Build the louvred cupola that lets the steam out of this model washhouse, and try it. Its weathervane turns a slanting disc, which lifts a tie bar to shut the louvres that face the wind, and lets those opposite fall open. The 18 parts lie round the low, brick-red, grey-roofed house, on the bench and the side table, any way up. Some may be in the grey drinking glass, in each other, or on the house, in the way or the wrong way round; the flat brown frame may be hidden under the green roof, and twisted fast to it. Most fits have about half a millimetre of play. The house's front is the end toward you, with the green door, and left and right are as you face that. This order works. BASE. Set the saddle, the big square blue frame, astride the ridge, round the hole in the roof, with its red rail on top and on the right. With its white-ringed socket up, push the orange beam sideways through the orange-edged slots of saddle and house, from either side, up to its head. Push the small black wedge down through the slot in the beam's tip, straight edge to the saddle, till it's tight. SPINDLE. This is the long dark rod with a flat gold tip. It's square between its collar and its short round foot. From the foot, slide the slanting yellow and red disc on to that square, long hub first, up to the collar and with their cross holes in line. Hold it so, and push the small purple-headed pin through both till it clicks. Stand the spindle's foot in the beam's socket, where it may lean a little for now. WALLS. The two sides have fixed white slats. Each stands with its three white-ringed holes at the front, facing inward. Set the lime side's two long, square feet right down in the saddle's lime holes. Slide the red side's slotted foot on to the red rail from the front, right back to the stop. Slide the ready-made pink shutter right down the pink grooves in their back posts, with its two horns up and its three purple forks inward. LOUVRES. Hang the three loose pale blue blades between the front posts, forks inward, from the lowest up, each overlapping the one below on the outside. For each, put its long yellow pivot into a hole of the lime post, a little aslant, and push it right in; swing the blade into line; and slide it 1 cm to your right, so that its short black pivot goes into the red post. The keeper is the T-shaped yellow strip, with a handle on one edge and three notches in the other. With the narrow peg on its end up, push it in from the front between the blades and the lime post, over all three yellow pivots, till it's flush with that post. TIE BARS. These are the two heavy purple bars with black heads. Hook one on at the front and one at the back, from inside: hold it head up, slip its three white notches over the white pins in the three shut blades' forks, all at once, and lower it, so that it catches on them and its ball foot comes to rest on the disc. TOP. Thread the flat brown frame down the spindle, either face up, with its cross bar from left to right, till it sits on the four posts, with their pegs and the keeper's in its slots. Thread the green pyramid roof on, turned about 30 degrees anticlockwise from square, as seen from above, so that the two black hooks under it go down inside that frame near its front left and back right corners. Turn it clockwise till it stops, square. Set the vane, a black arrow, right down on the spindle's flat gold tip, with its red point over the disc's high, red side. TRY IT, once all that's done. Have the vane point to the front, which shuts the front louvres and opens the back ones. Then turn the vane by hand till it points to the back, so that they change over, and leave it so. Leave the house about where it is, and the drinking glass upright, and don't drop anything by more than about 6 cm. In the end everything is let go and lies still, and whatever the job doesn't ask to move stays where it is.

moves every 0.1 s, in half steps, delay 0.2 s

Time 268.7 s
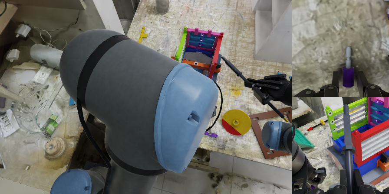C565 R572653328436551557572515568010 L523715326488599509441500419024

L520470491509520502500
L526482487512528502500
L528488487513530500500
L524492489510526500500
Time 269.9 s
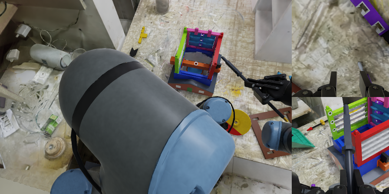C565 R572653328436551557572515568010 L536707320496595532412512454028

L523496487510526503500
L523496487510526500505
L524496486512528502505
L523496487512528502505
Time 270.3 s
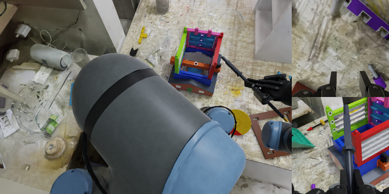C565 R572653328436551557572515568010 L541706318501593538406513469028

L523496487512528502500
L523496487512528502500
L523496487509526502500
L523496487510526503500
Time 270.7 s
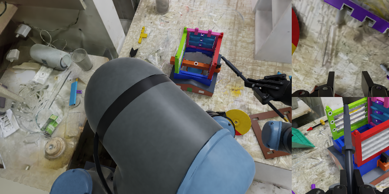C565 R572653328436551557572515568010 L546705316508589544402515489033

L524496486512528502500
L524496486512528502500
L523496487510526500505
L526496487510528500505
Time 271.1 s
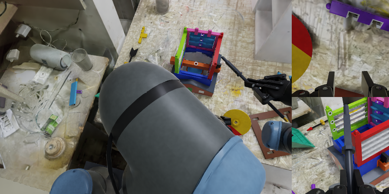C565 R572653328436551557572515568010 L551704314515586549401514507033

L524496486510526500505
L524496486512526502500
L524496486512528502500
L523498487510528503500
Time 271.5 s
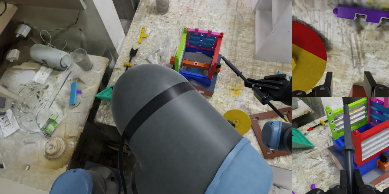C565 R572653328436551557572515568010 L555703311524583551404513523039

L523496487509526502500
L523496487510524500500
L526496487512526502500
L515498491507516501500
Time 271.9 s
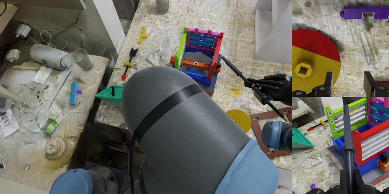C565 R572653328436551557572515568010 L560702309532579552409510541039

L513498493506516502500
L513498493506516499500
L515498491509520502500
L513498493507516501500
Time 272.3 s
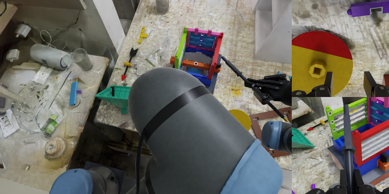C565 R572653328436551557572515568010 L563701308538577552415507551039

L511498493506512502500
L511498493504512501500
L511498493504512501500
L511498496504512501500
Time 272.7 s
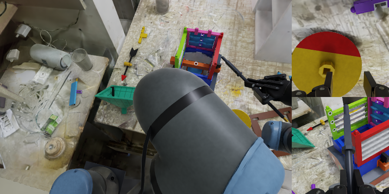C565 R572653328436551557572515568010 L565701306542575551419505559039

L508500496504510501500
L508500496504510501500
L507500495503508500500
L507500498503508500500
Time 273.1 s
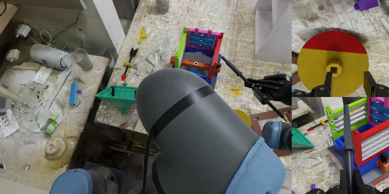C565 R572653328436551557572515568010 L567701305545574550424503565039

L507498498503506500500
L504500498502506501500
L504500498
L504500498502504501500
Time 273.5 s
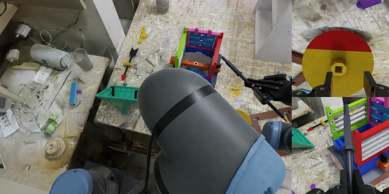C565 R572653328436551557572515568010 L569700305547573550427502568039

L503498500503504500500
L504498498503506500500
L504500498503506500500
L504500498502506501500
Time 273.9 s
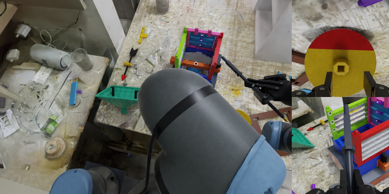C565 R572653328436551557572515568010 L570700304549572549429501570039

L504500498502506501500
L504498498502506501500
L504496501
L504496501503504500500
